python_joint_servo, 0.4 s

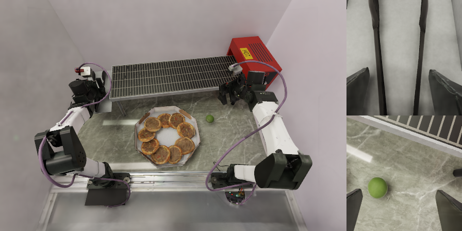R joints -4 76 70 -33 -21 -22, 371 -278 249, 75 31 -59, 44 -89 9, 80. L joints 14 85 52 15 6 2, 446 402 201, 94 13 -32, 14 -99 0, 65. Camera -121 -3 856, 51 -1 -86, -1 -100 1
right.servo_j([-0.068, 1.318, 1.216, -0.572, -0.363, -0.386])
right.gripper.move(0.080)
left.servo_j([0.246, 1.487, 0.912, 0.255, 0.106, 0.035])
left.gripper.move(0.065)

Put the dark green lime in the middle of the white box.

right.servo_j([0.096, 1.424, 1.231, -0.721, -0.169, -0.594])
right.gripper.move(0.081)
left.servo_j([0.245, 1.381, 1.096, -0.034, 0.083, 0.030])
left.gripper.move(0.081)
